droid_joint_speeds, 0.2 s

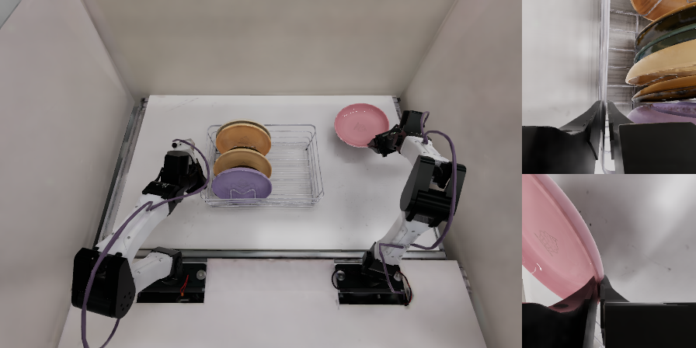R joints -17 104 70 -17 -10 56, 444 -375 91, 59 0 -80, -75 -36 -56, 4. L joints -13 61 36 -19 1 -23, 282 224 111, 70 -17 -70, 6 -95 30, 6. Camera -170 26 940, 50 1 -87, 1 -100 0

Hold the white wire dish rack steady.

[-0.07, 0.13, -0.04, 0.12, -0.04, 0.13, 1.00, 0.02, 0.01, 0.02, -0.02, 0.03, 0.02, 1.00]
